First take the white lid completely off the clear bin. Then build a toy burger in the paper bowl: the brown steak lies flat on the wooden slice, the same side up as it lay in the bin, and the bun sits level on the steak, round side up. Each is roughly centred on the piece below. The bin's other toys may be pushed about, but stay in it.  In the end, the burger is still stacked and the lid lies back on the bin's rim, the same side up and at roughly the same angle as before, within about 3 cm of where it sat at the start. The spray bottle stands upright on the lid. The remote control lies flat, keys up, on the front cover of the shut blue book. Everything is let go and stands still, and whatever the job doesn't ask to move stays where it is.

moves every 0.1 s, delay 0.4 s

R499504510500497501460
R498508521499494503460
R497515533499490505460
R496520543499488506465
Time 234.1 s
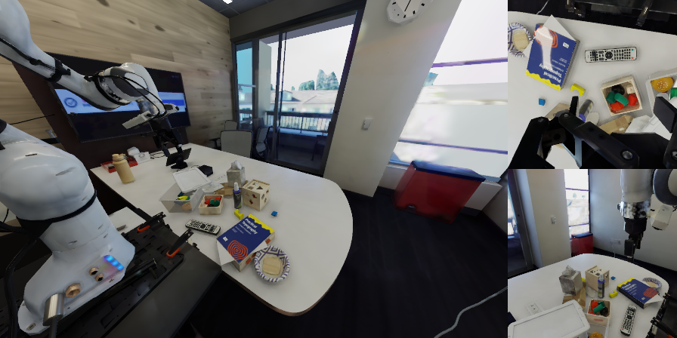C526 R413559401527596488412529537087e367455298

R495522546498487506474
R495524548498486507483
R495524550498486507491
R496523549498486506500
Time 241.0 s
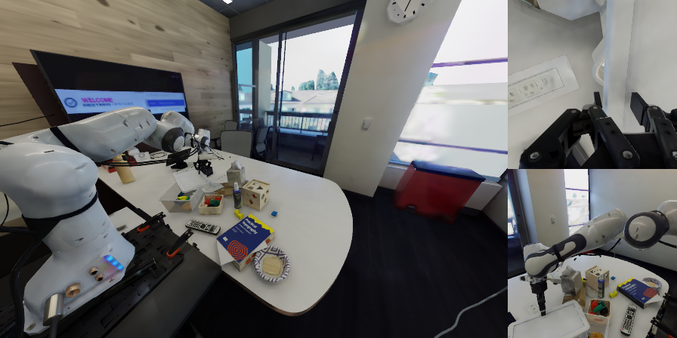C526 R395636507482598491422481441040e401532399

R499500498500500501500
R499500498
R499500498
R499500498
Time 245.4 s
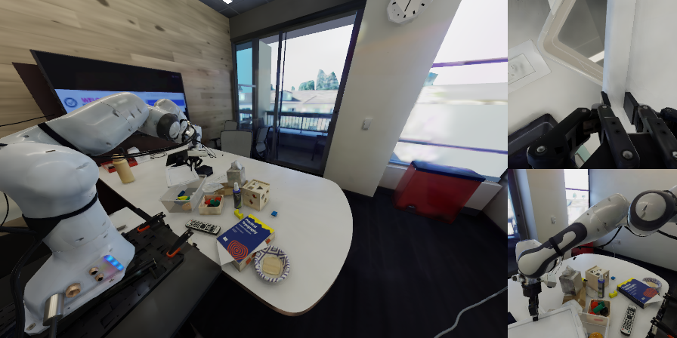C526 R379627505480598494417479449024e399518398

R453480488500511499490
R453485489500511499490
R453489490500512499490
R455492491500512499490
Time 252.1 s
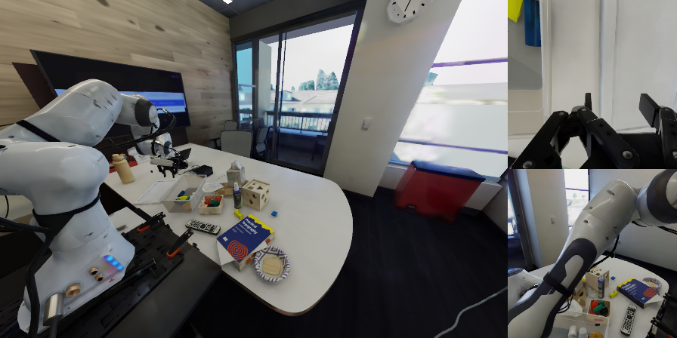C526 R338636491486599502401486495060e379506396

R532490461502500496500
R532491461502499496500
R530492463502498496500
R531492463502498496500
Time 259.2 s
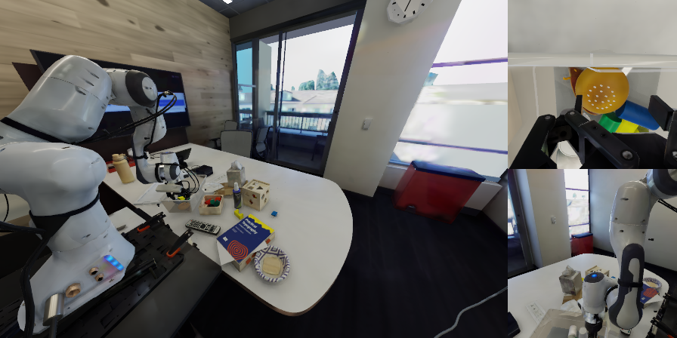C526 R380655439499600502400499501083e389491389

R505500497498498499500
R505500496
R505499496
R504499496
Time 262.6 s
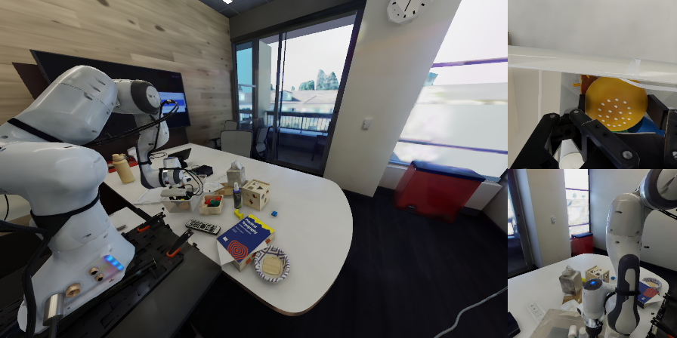C526 R383663439502600500400502492073e388497392

R500430492
R501426489
R506434483
R510437479
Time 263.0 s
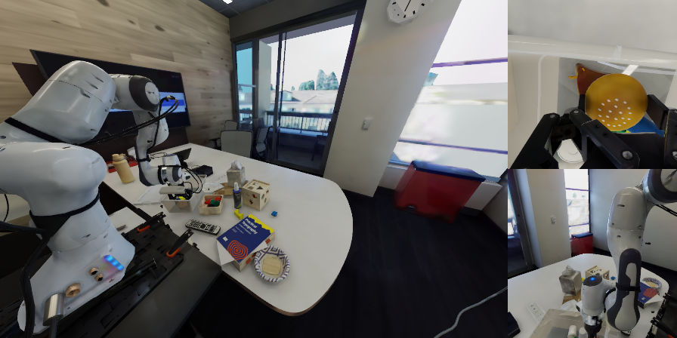C526 R381656440500600501400500492073e389493390

R522451473499502501490
R532464467500503501490
R539478461
R541485460500503500490
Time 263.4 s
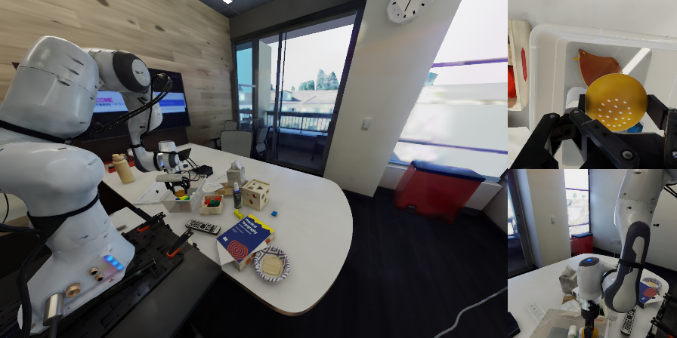C526 R381638442500600501400500493073e391479380

R530488468
R529489469
R530489469
R536489466500501500490
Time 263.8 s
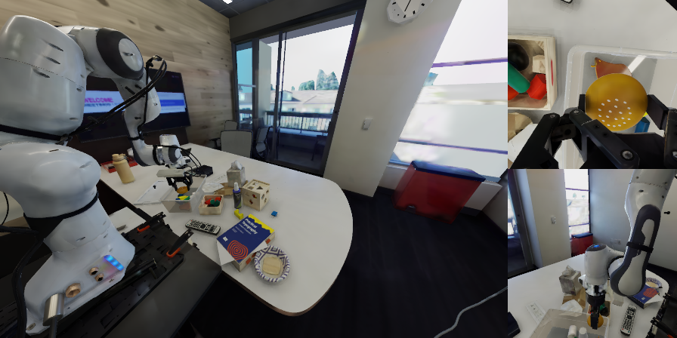C526 R390630436501600501400501495073e395471372

R541489464
R542490463501502500490
R540490463
R539490463501502500490
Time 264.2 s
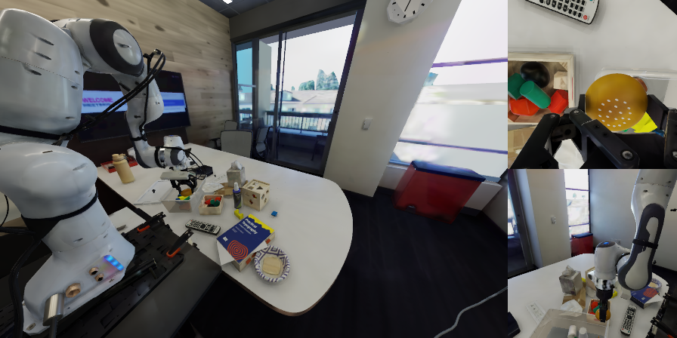C526 R400630429501600501400501497073e399469368

R538490463
R537490465500502499490
R538490465
R538490465501501499490
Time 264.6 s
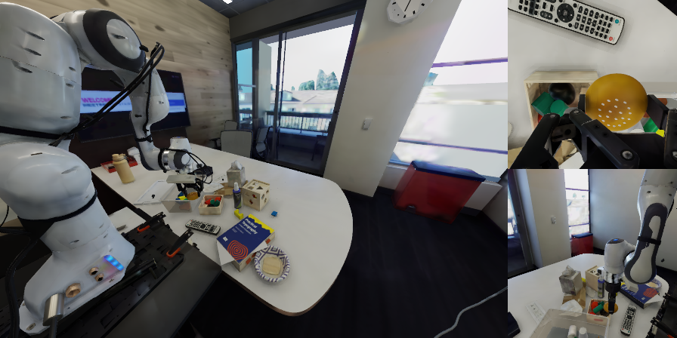C526 R412630420501600501400501500073e404468365

R537490465501501500490
R537491464501502500490
R538492464
R536493466501501500490
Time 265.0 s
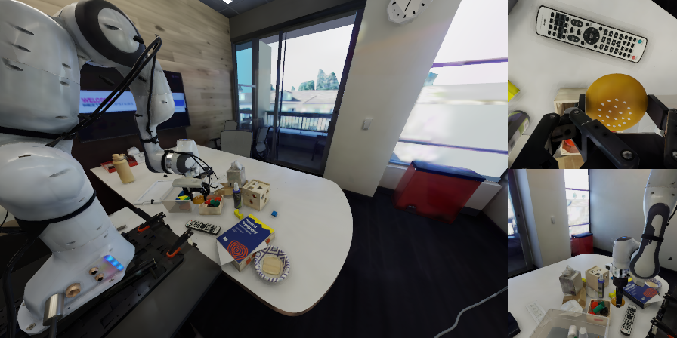C526 R423630413501600500400501503073e408467361

R537496469500501500490
R538498471
R538501474500501501490
R539501473
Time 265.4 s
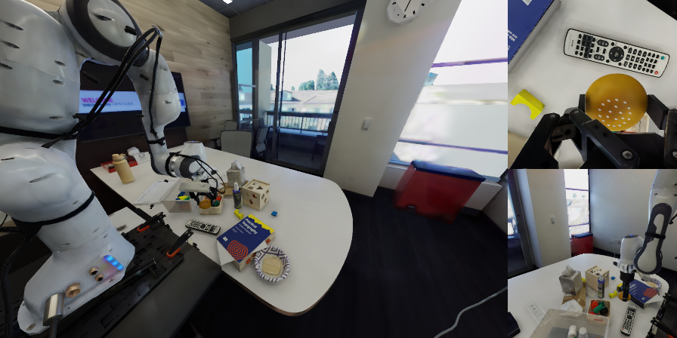C526 R436631403501600501400501507073e415467356

R540502472499501501490
R537502473499501502490
R535503473499501501490
R535504472499501501490
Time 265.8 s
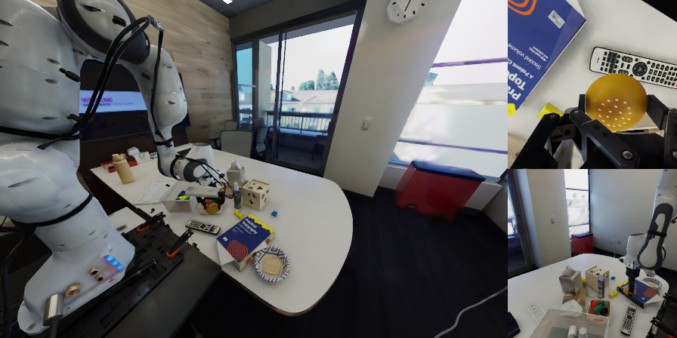C526 R448631394501600501400501509073e420467352

R526503478
R527509478499501501490
R529514478499501501490
R533518476500502500490
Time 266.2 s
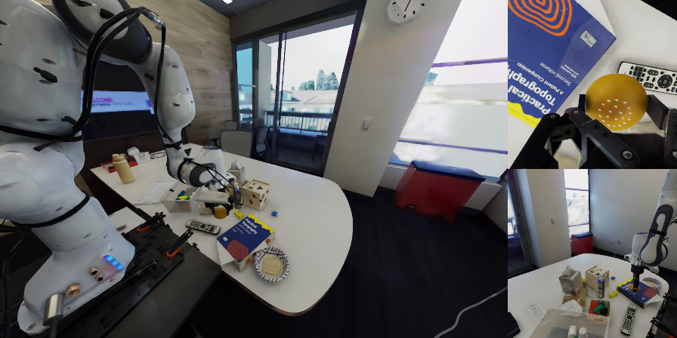C526 R460632386501600501401501512073e426468347

R529528479500502500490
R523536484500503500490
R517539490500503500490
R510538496
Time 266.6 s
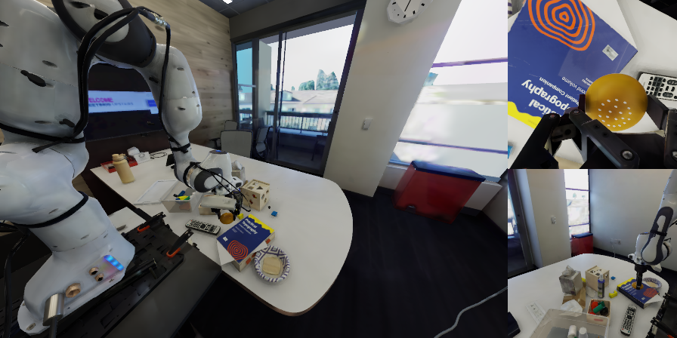C526 R468634380501600500401501515073e431471345

R506533500
R503524502
R502519503
R502514503
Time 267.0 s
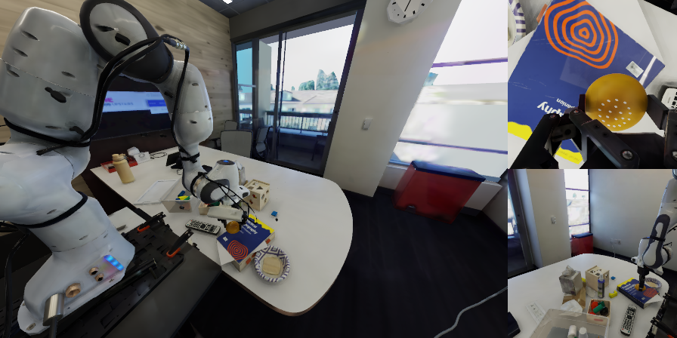C526 R475644374502600500402502519073e439478346

R502511502
R502510501
R502507501
R501505500
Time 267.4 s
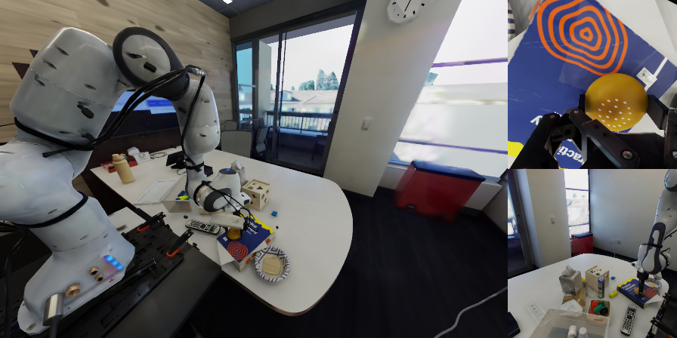C526 R476652374501600500402501519073e444485349

R500506500
R498504499
R496502499
R496501499500501501490
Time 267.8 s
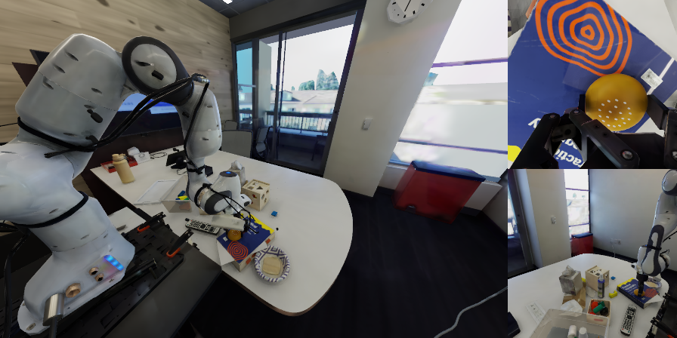C526 R476654374502600500402502518073e445488351

R495501498
R495501498
R495501498
R495501498
R495501498
R495501498
R495501498
R495501498
R495501498
R495500498
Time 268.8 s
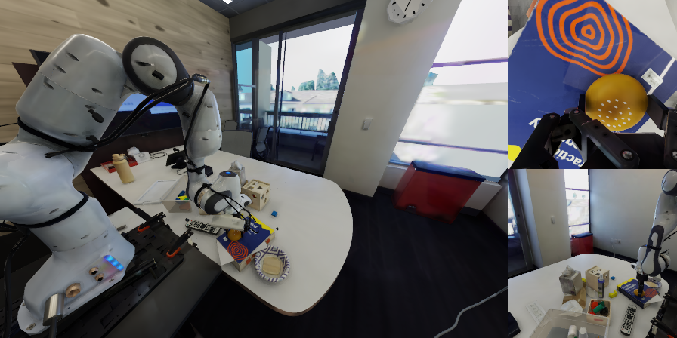C526 R476654374502600500402502518073e445488351

R495500498
R496500498
R496500498
R496500498
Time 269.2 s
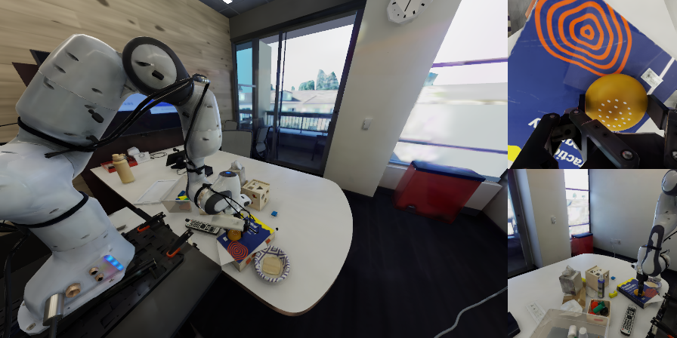C526 R476654374502600500402502519073e445488351

R496501498500500501515
R496501498500500501515
R496501498500500501515
R498500500500500501510
R501485502
R501472502501499501500
R501451501
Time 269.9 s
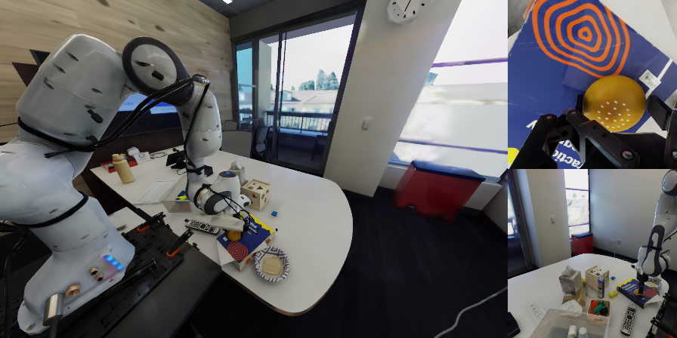C526 R475655374501600500402501519081e445488351

R502432498500498500500
R503416496499497499500
R501407494499497499500
R498427492499497499460
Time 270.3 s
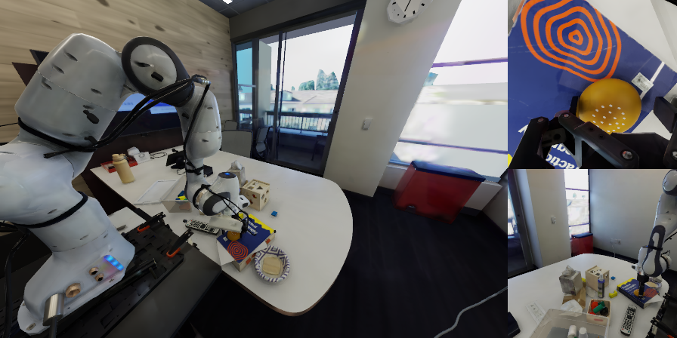C526 R473655374499600500402499519088e445488350

R494428491499497499460
R489428493499497499460
R482428499499496499460
R478429501498496499460
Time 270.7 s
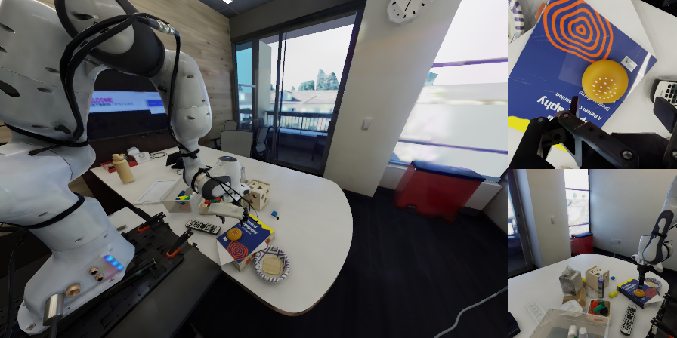C526 R475635375499600502402498519087e436473339

R469440505498496498460
R462452509499496498460
R468467507500496498460
R465479509500497498468
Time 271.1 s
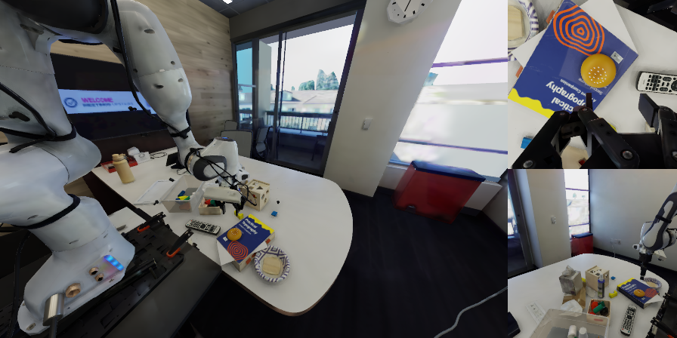C526 R473618375499600501402498517054e421461332

R462487513501498498477
R459491517502499498486
R457494520502500498495
R457495522502500497500
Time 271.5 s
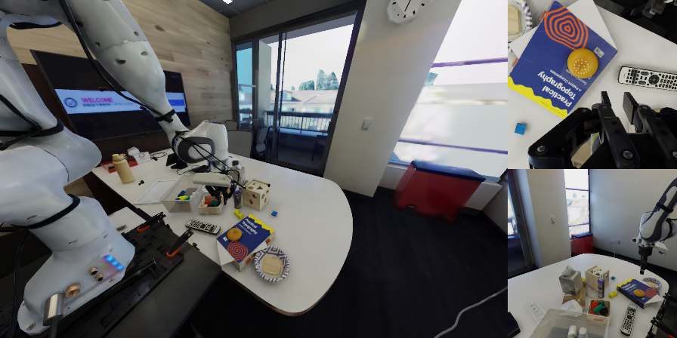C526 R464606378500600500401500514018e404454331

R458497521502500497500
R459499523502500498500
R459501524
R472499519
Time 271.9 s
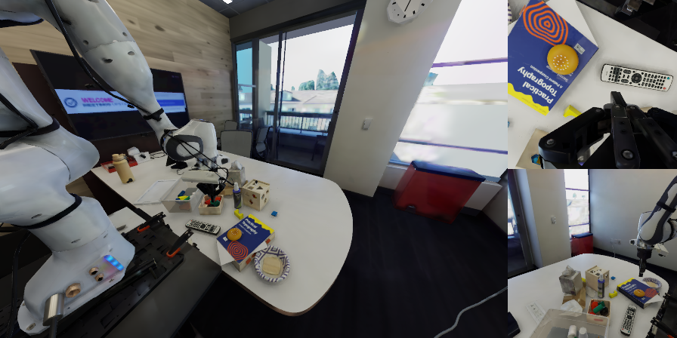C526 R452606382499600499401500512000e397453332

R472501521502500499500
R470503524
R465505529502499500500
R462506534
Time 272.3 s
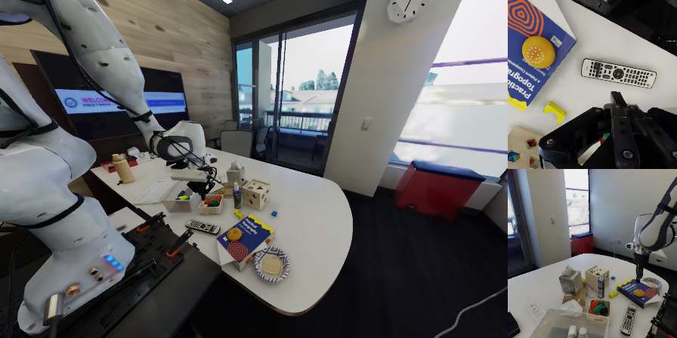C526 R439608388500600499401500511000e394453334

R462505538
R473503532
R473502533503499501500
R470503534503499501500
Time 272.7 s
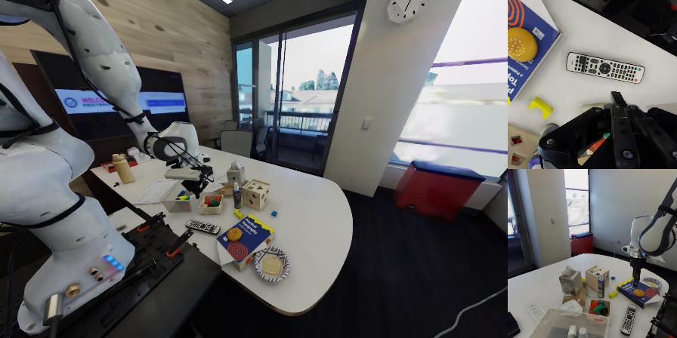C526 R430609393500600499401500510000e393453335

R465504537
R462506540501499501500
R461507541
R468507537500500501500
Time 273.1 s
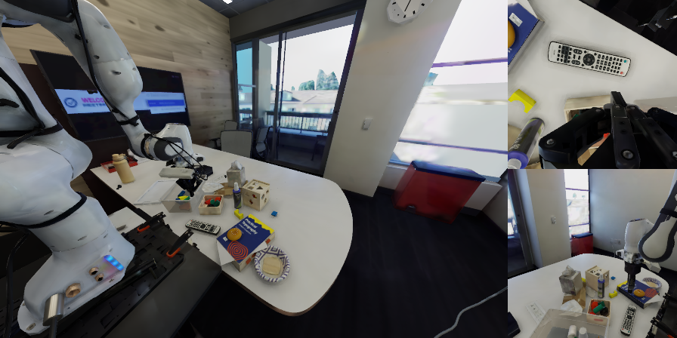C526 R421611400500600499400500509000e396454338

R470508537
R471508538499500500500
R470508539
R469509541499499499500
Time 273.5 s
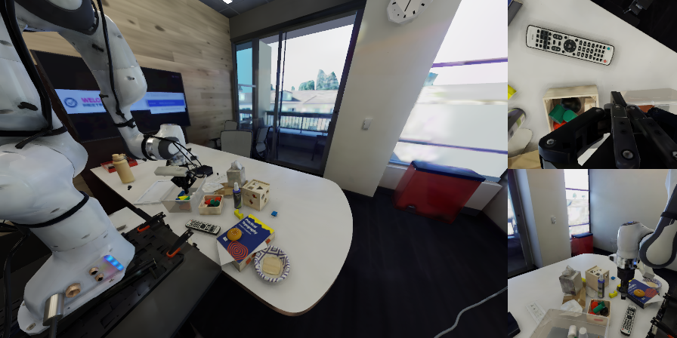C526 R410613409500600500400500507000e399456343

R469510542
R471511542
R472517541499499499500
R474522540
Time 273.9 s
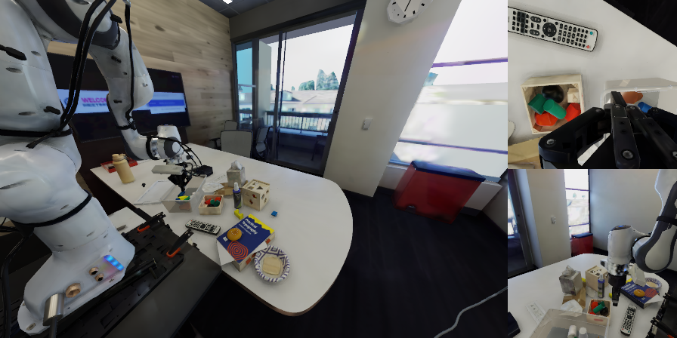C526 R400616418500600500400500506000e403459350

R475525538499499499500
R482521530
R488522524500499499500
R493521519
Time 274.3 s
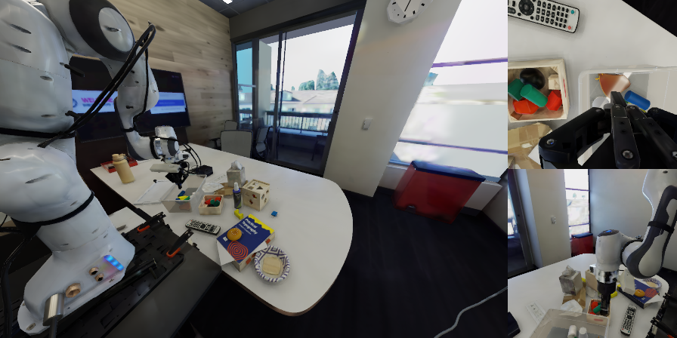C526 R391619429500600501400500505000e404464358

R495520517
R494518517
R494516515
R496514513
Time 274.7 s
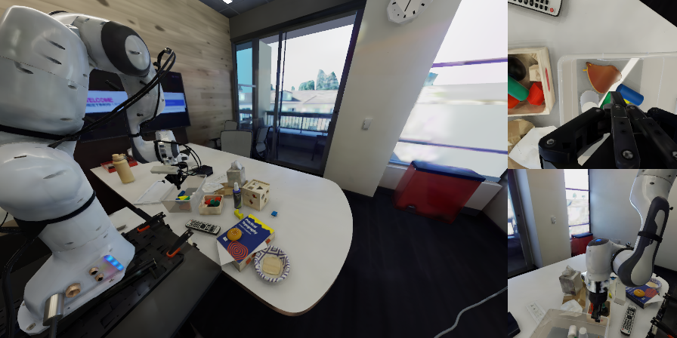C526 R385625435499600500400499504000e405470367

R497512511
R498508511
R499503509
R499499507
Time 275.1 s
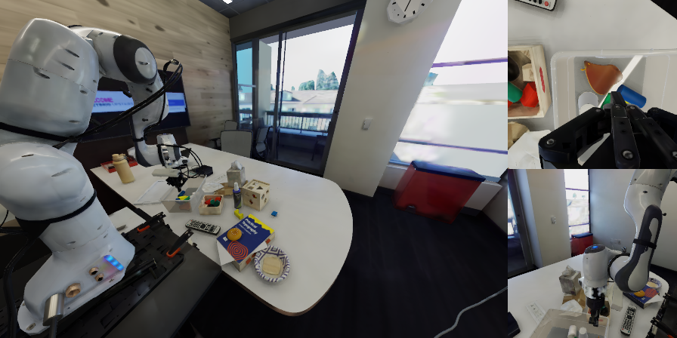C526 R384630437500600499400500504000e405474372

R500496505501499499500
R500495503
R500495503
R500495503
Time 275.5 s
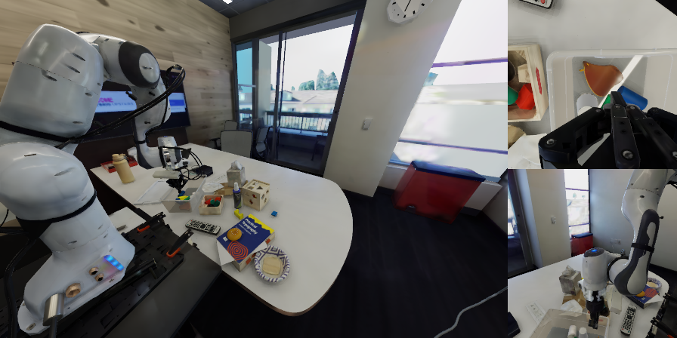C526 R384633437499600499400500504000e405476374

R500495503
R500495503
R500495503
R500495503
R500496502
R501497501
hold
R501500498
R501501497
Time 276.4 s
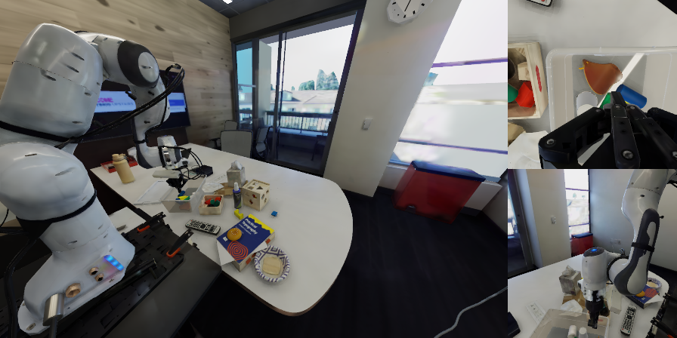C526 R383632438500600500400500503000e405475373

R500501497
R499501498
hold
hold
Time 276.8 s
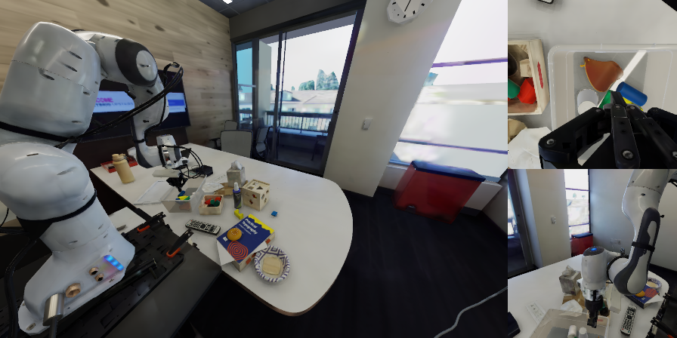C526 R384631439501600501400501503000e404475373

hold
hold
R499509504501496500540
R499519509501491499540
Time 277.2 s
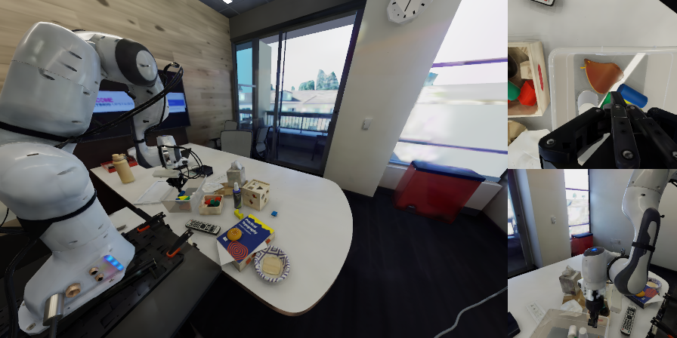C526 R384632438501600500400501503000e404475373

R498534509501486499540
R497547510500482498540
R497551510500483498540
R497557511500485498540
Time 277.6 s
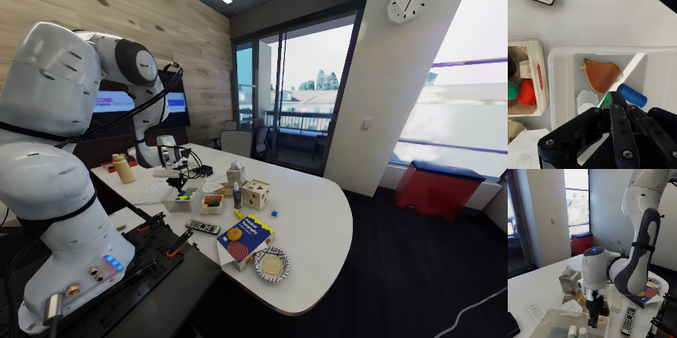C526 R384632438501600500400501502006e404475374

R498559511500488499540
R498555511501490499540
R499554510501492499535
R500549509501494499527
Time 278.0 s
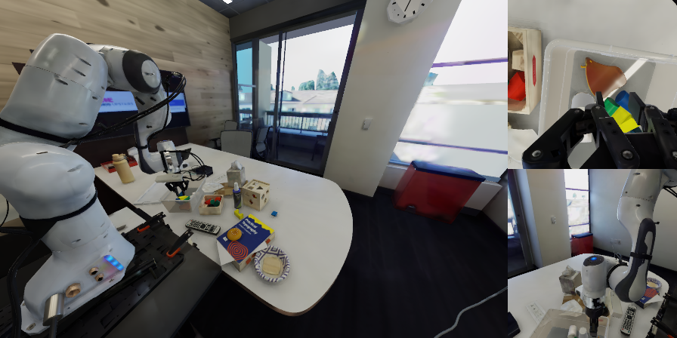C526 R383640438503600501401503487040e402481379

R500541508501496499518
R499536507501498500510
R499532506
R499530505
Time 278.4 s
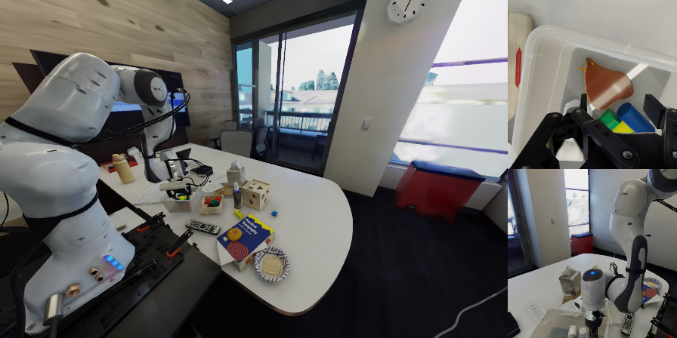C526 R383653439504600501403504478073e400490387

R499524504
R499523503
R499521502
R499520502
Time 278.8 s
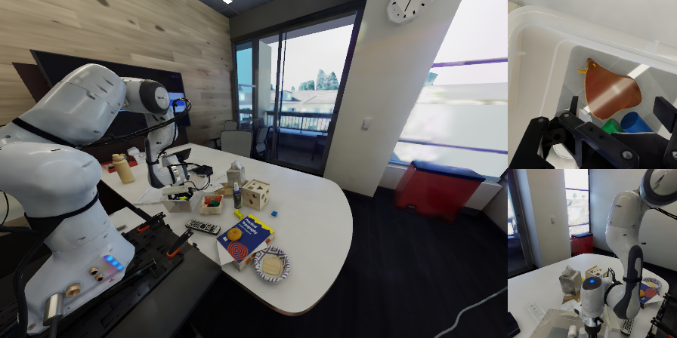C526 R383661440504600501403504475087e398497391

R499518501500501499460
R499516501500501499460
R499512500500501500460
R499510498499501500460
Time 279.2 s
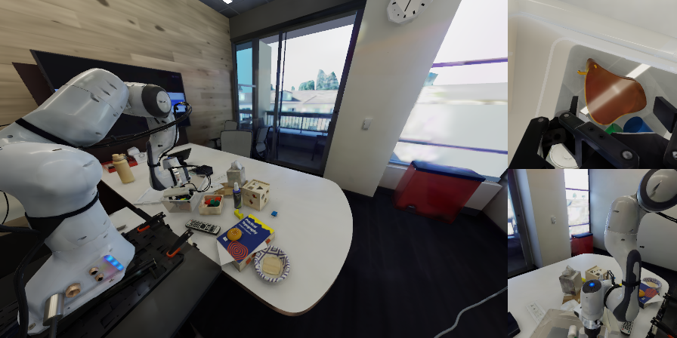C526 R383664441504600501403504475087e398500393

R499508496499501500460
R499507495499501500460
R499507495499501500460
R499507495
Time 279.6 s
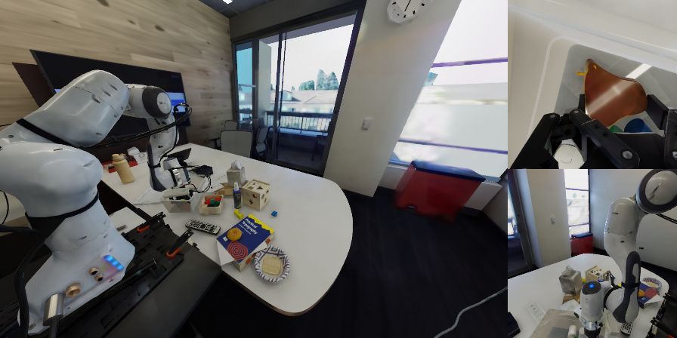C526 R383665441504600501403504475073e397501393

R499507495
R499507495
R499507495
R499507495
R499507496
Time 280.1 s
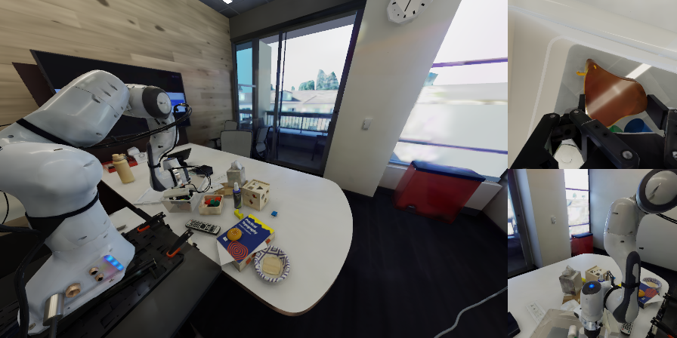C526 R383665441504600501403504475072e397501393

R500507496
R500507497
R500506497
R500506497
